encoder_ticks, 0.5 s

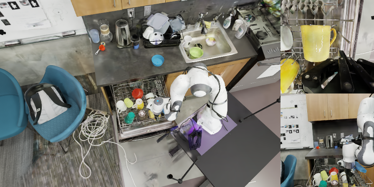R joints 41 25 6 -147 -12 172 -8, 273 325 -133, -2 0 -100, -92 40 1, 0. Camera -90 767 1436, 36 -27 -89, -60 -80 0
2517,2330,2112,372,1909,4008,1953,0

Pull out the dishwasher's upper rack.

2577,2303,2095,337,1907,4028,2005,0
